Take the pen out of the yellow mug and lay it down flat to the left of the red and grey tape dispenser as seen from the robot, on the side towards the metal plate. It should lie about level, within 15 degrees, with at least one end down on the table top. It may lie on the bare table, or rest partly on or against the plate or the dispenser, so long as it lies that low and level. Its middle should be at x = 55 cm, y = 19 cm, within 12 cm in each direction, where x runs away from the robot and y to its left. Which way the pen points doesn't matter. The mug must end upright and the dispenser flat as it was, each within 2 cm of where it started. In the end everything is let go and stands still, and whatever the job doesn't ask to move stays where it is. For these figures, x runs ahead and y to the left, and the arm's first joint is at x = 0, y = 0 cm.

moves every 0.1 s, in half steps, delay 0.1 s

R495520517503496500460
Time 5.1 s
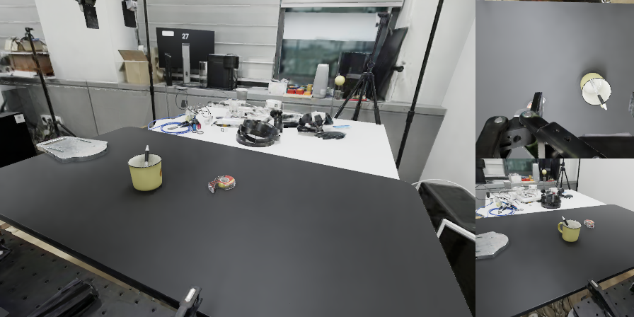C525 R442498375502600495408504538087e397415266

R492542536503492500460
R488564553506488500460
R484578563507484501460
R483584568509482502468
R486560552507486501478
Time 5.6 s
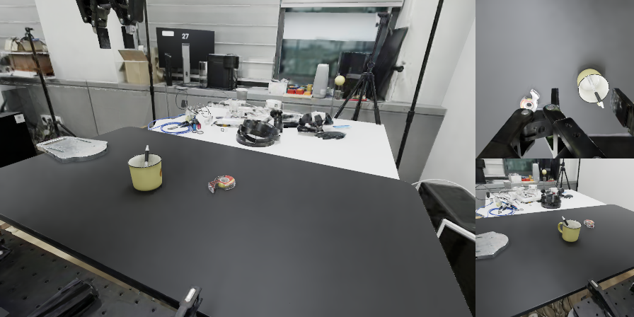C525 R441504380503600497406504534056e399414270

R486558552509484502487
R485558556511482502500
R483568565511478502500
R486554549509484502500
R485560551509482502500
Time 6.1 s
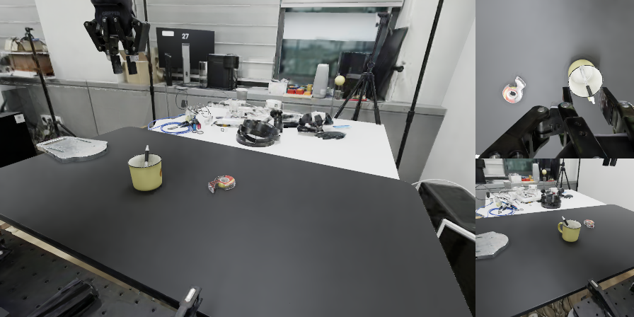C525 R439517391503600502403503524033e403412280

R485562556511480502500
R483570565514478502500
R486556549511484502500
R486560549509482502500
R486564552511480502500
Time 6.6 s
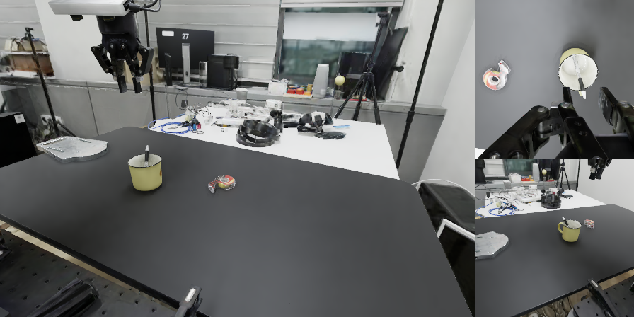C525 R436528400503600507401502513033e406411291

R485572559511478502500
R489556546510484501500
R491562546509484502500
R490566550511482502500
R491574559511480502500
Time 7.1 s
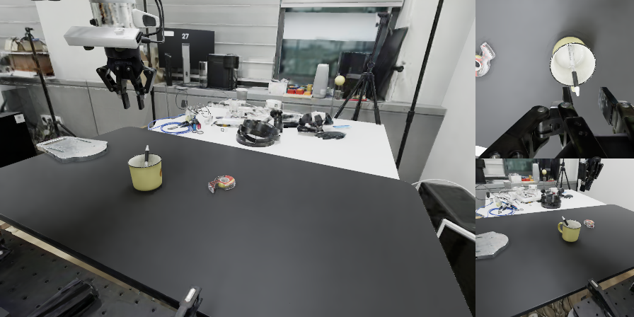C525 R434540407501599512400501503033e409412302

R493558547510486501500
R496564547508486499500
R497562546508486499500
R497562546508486499500
R497558543507488501500
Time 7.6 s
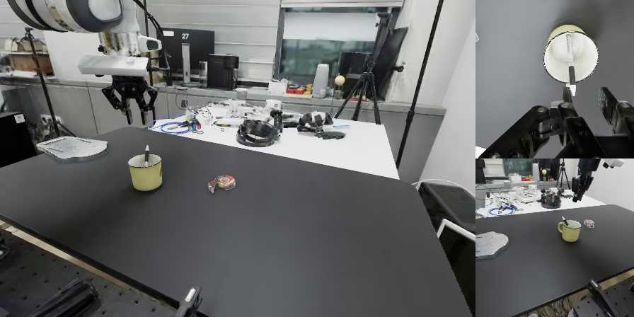C525 R432552413499599517400500494033e411414314

R497544537507492501500
R498536530506494500500
R499530526506494500500
R500526521506496500500
R501522520
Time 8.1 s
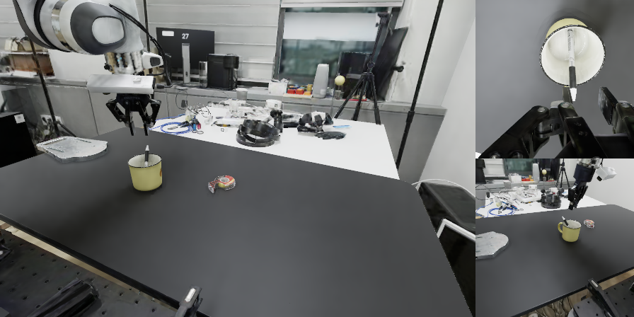C525 R431560417498598518401500489033e413418323

R503520518
R504518517
R504518517
R504516517
R505512515
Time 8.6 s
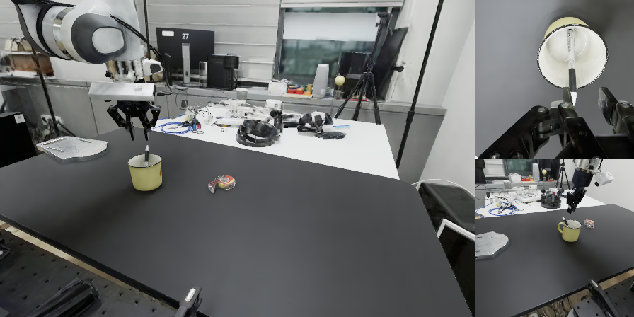C525 R431564418498598519401500489033e413419327

R506506514
R506502514
R506498514
R505498512
R505498512
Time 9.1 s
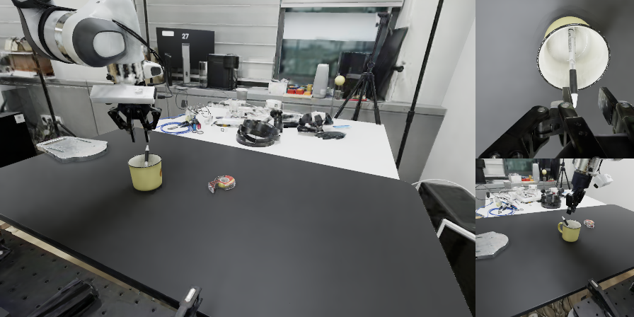C525 R431565418498598519401500489033e414420328

R505500510
R503500505
hold
hold
hold
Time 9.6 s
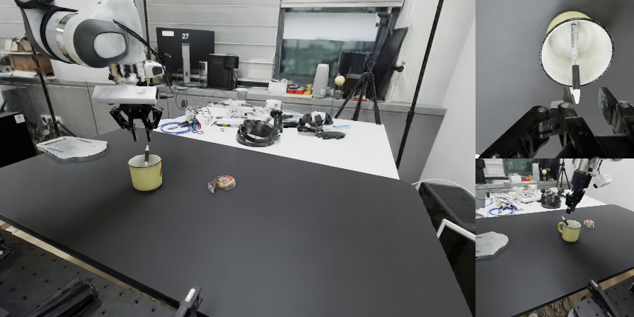C525 R432565419498598520401500488033e414421329

hold
R501522499
R503544497
R501572496
R503592497
R501578499
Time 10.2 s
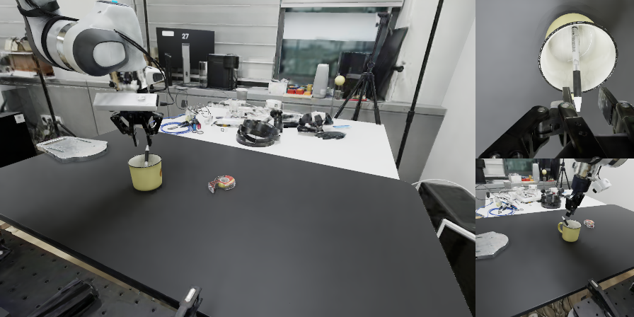C525 R432571419498598521401501488033e415423333

R502570504
R502562507
R501550508
R500542506
R500530506
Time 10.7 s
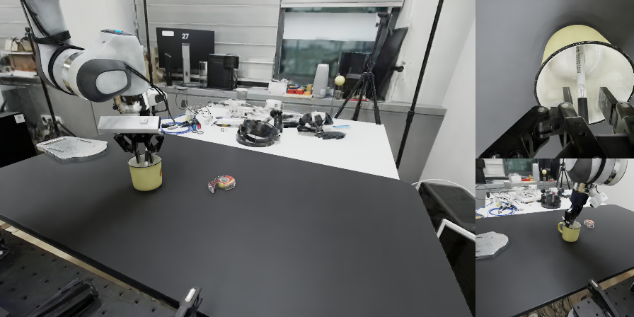C525 R432583418498598520401501489033e419430342

R500520506
R500510503
R500504503
hold
hold
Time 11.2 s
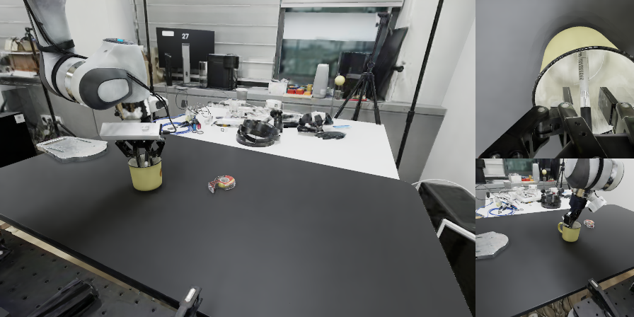C525 R432587419498598520401500489033e421432345

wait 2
R500500500500498500466
R500500500500498500466
R500500500500498500469
R501500499500500500479
R500500500500500500488
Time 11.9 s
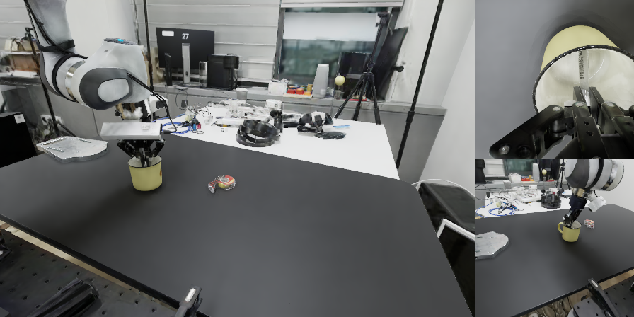C525 R432587419498598521401500488011e421432344

R500500500500500500490
R499500499500500500490
R499500499500500500490
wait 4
R500476500
R499452501
R496408507497500500490
R492368512494500500490
R485348514484500500490
R478340515480502498490
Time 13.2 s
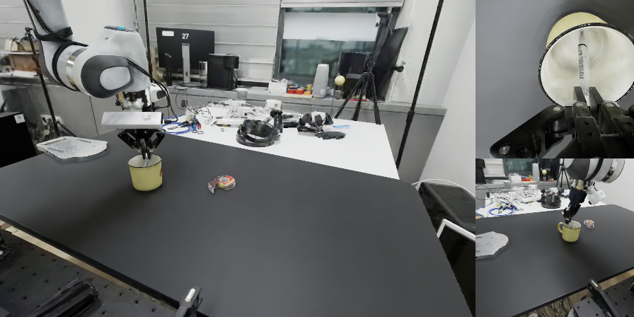C525 R432578422498598521401501487010e418428340

R480382504483502498490
R487428494487504499490
R496470483490504499490
R503492479490504499490
R503496481491504498490
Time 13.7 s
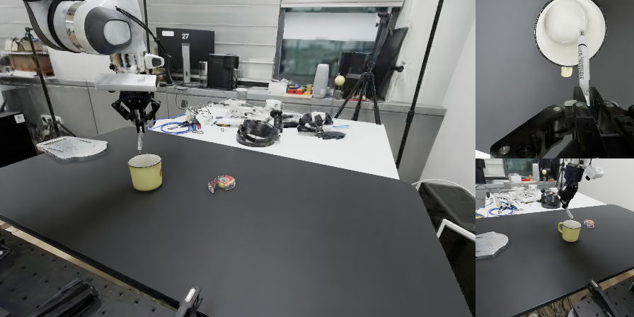C525 R429561426498599516401500486010e413421330

R503496484491504498490
R499494489494502498490
R498490496
R499490499
R500490500
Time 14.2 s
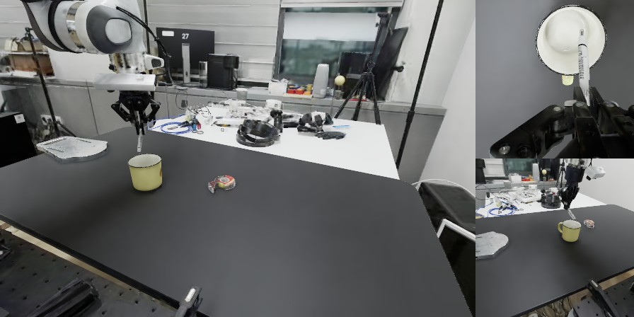C525 R429561424499599512401501488010e412421330

R501494499
hold
hold
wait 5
R478504515493500499490
R455506532484500500490
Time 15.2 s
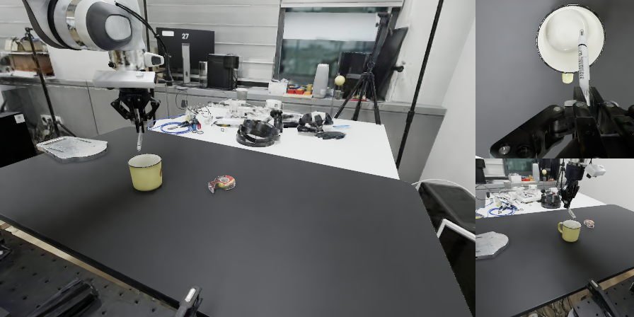C525 R429560423499599512401501488010e411421329

R435512552476500497490
R428522570469502496490
R434532575469502496490
R442552577464502495490
R449568575460502494490
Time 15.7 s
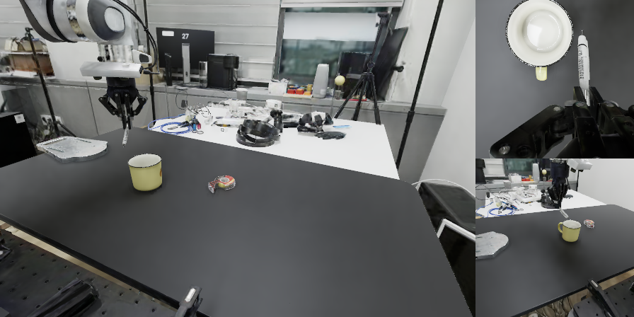C525 R417560428501600495401500487010e408425336

R460568566466502494490
R463582563466500494490
R465594557464500495490
R471590551467500495490
R474600547469500496490
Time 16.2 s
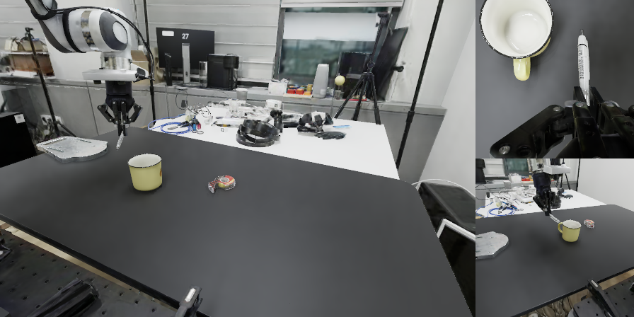C525 R410568434504597474401501487010e405437351

R480608541470502498490
R482610535470502498490
R485594532477502499490
R486586531487500499490
R487576526
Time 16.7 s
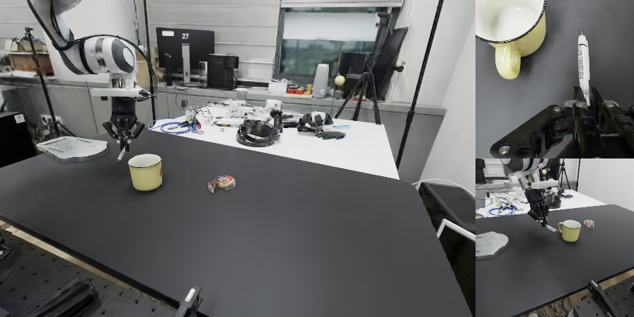C525 R408584438507589455401502487010e403459365

R487566521
R487558515
R487550512
R488542511
R486540509
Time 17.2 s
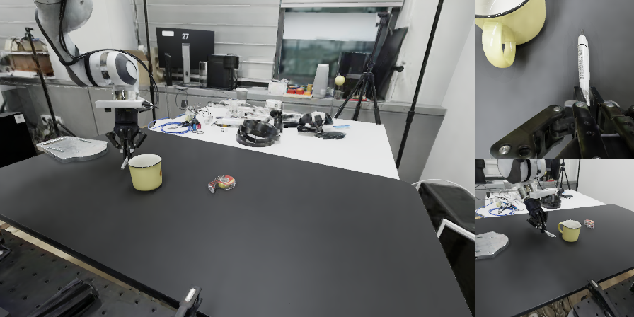C525 R408592439508588454401502487010e403467369

R486538509
R486540509
R486542509
R485542511
R487538512
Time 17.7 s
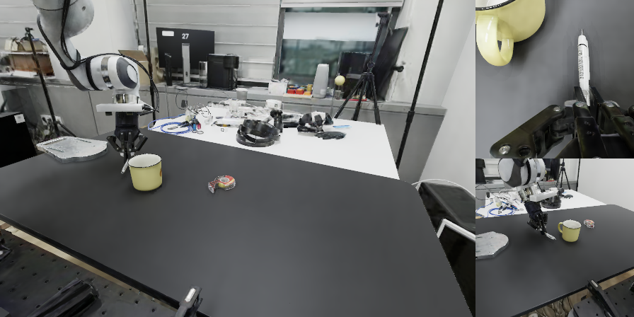C525 R408595439508588453401502487010e403470369

R487532512
R487528512
R487526512
R486524509
R486524509
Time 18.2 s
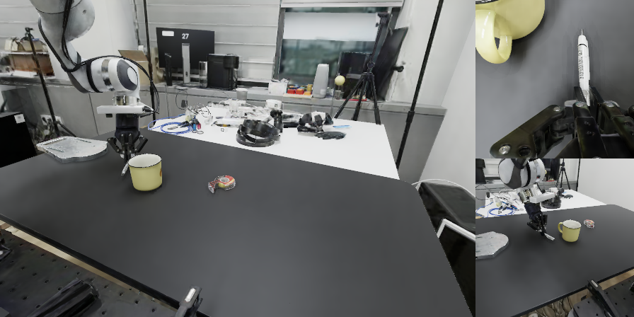C525 R408597439508588453401502487010e403471370

R488524508
R493518507
R498512509
R500504506
R502500504
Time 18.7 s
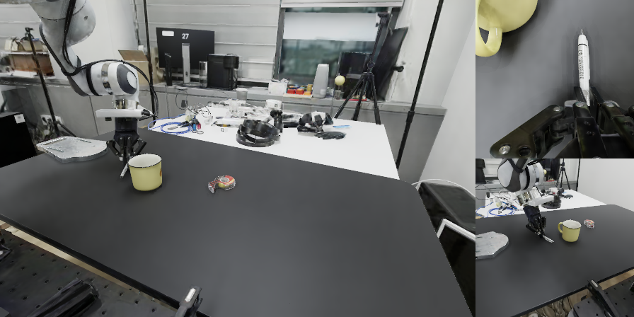C525 R406600440507588453401501487010e403474370

hold
hold
hold
hold
R499500499500500500530
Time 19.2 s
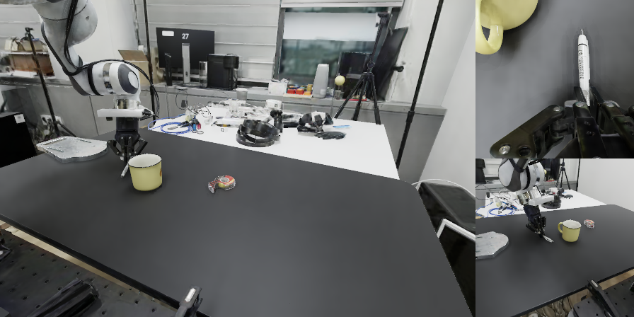C525 R407600441507588454401501487010e403474370

R499500499500500500530
R499500499499500501529
R498500496499500501520
R500498497499500501511
hold
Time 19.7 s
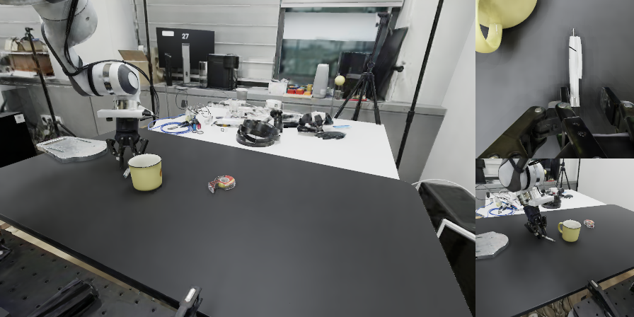C525 R407600441507589454401501487039e403474370

R500496497
R500496497
R500496497
R500496497
R500496497
R499496499
R497496497
R496478507499500501520
R495458517499500501520
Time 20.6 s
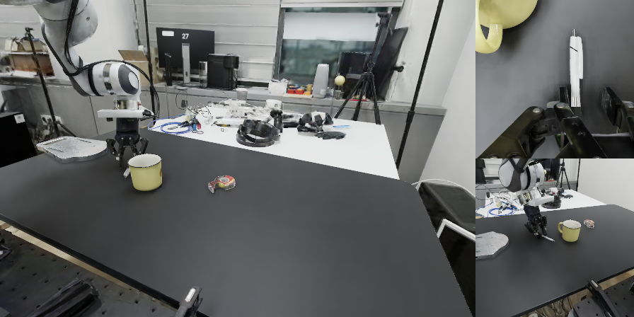C525 R407600441507589454401501488040e404474370

R494426534500500500540
R493400547500500500535
R493400544497500500526
R494410540497500500517
R494446524497500500508
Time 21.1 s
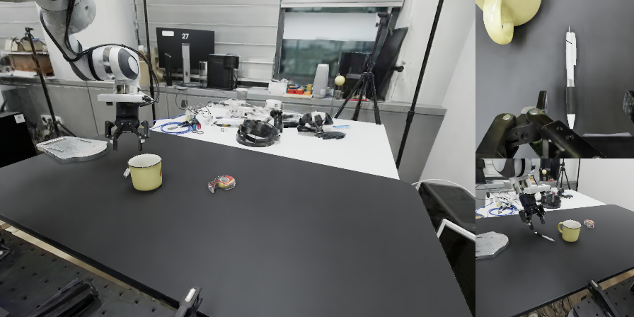C525 R406587447506589454401501488083e404473370

R498476511
R500496503
hold
R500504500
R500504500
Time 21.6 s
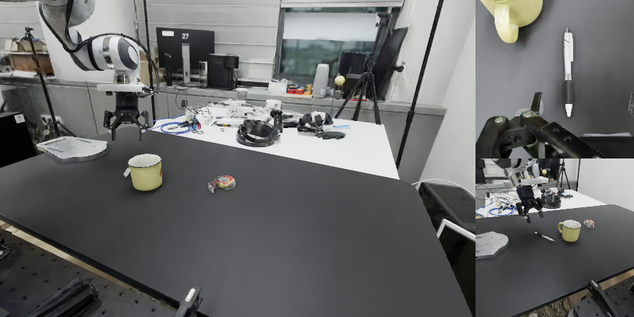C525 R405581450506589454401500488087e404473370

R499504501
hold
hold
hold
hold
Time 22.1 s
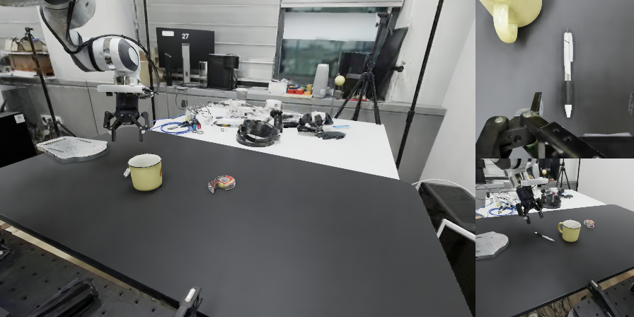C525 R405582450506588453401500488087e404475371

hold
hold
hold
hold
hold
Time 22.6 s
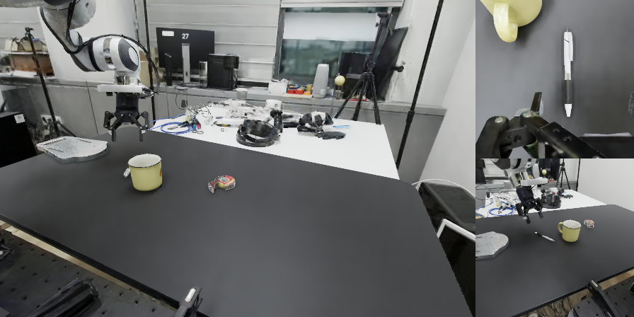C525 R405582450506588453401500488087e404475371

hold
hold
hold
hold
hold
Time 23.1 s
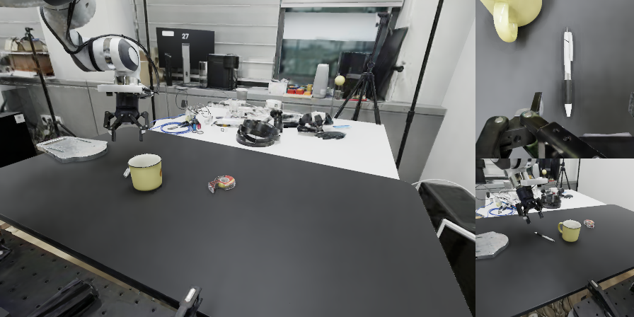C525 R405582450506588453401500488087e404475371

hold
hold
hold
hold
hold
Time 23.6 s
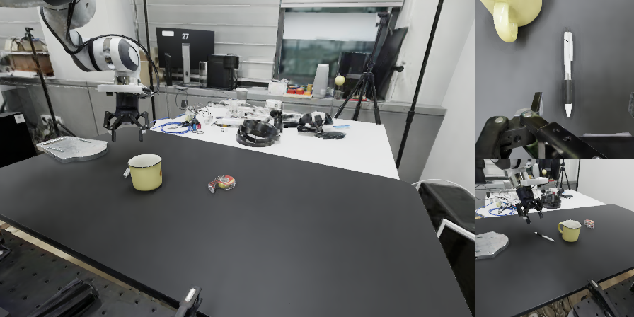C525 R405582450506588453401500488087e404475371

done
